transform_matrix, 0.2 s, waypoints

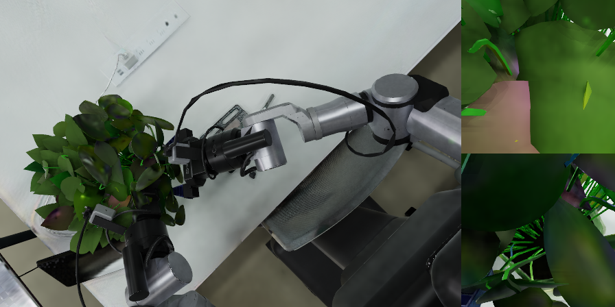R 472 219 132, 45 78 -44, 77 -58 -25, 103. L 505 277 159, 76 -25 -60, 17 -82 55, 103. Camera 353 103 1002, 4 -4 -100, -71 -71 0
right matrix: 0.450 0.773 0.447 0.472 0.233 -0.585 0.777 0.219 0.862 -0.246 -0.443 0.132; gripper: 0.103
left matrix: 0.623 0.169 0.763 0.505 0.522 -0.817 -0.246 0.277 0.582 0.552 -0.597 0.159; gripper: 0.103

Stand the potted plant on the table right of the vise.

right matrix: 0.429 0.793 0.433 0.464 0.217 -0.556 0.803 0.234 0.877 -0.250 -0.410 0.146
left matrix: 0.628 0.140 0.765 0.508 0.519 -0.808 -0.278 0.264 0.580 0.572 -0.580 0.166
